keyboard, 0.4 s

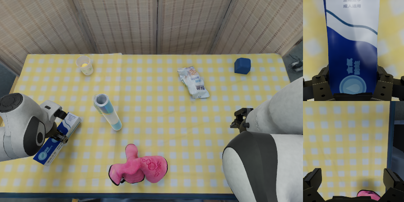R 236 535 104, 0 100 0, -4 0 -100, 85. L -402 790 175, -3 100 -8, 90 0 -43, 52. Camera 854, -1 92 40, 100 1 0

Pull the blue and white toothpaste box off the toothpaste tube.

L> a4 r8 w53 k5 e2 j2 x1
